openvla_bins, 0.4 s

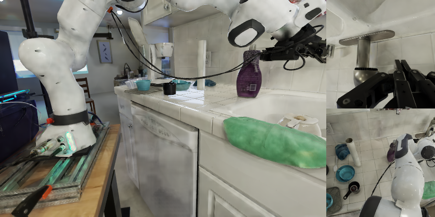R 537 -167 532, 85 47 24, -13 -25 96, 1. Camera 375, -4 -96 -28

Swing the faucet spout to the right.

152 134 105 128 136 129 0
